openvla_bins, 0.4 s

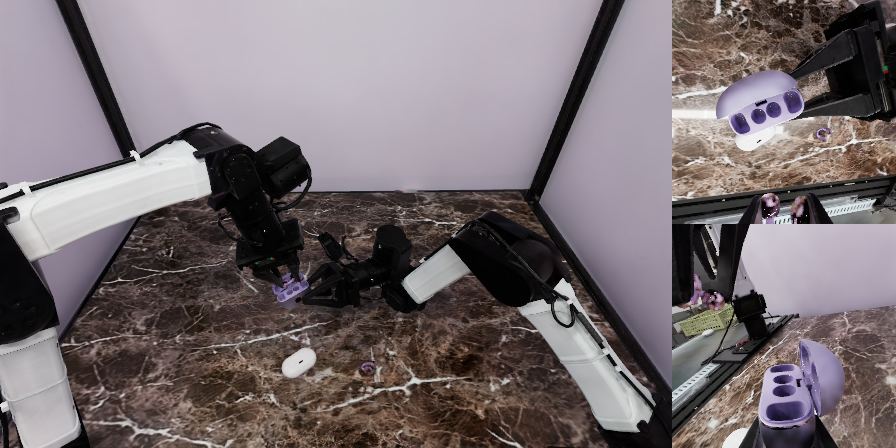R -57 133 706, -90 25 -35, -42 -33 85, 27. L -79 89 621, 27 73 63, 95 -32 -5, 28. Camera 651, -1 -77 -64

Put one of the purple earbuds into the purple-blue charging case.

128 128 128 128 128 128 0 132 124 146 128 88 106 65
